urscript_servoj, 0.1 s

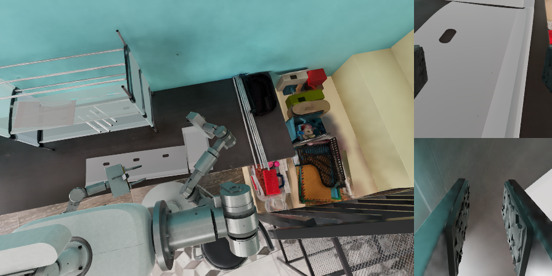R joints 113 -109 -40 -91 13 88 1, 510 -303 111, 52 42 -74, -54 -50 -67, 20. L joints -66 -94 118 -108 -48 54 75, 270 24 85, 20 -90 -39, -98 -22 0, 70. Camera 70 -319 1260, 27 -5 -96, -20 -98 0
servoj([1.9696, -1.9042, -0.6934, -1.5833, 0.2250, 1.5425, 0.0203]) # right
rq_move(201) # right
servoj([-1.1446, -1.6375, 2.0672, -1.8847, -0.8435, 0.9443, 1.3089]) # left
rq_move(64) # left

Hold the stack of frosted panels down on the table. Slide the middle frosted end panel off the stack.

servoj([2.0286, -1.9045, -0.5183, -1.5293, 0.1837, 1.5883, -0.1504]) # right
servoj([-1.1451, -1.6346, 2.0647, -1.8812, -0.8467, 0.9435, 1.3113]) # left
rq_move(65) # left
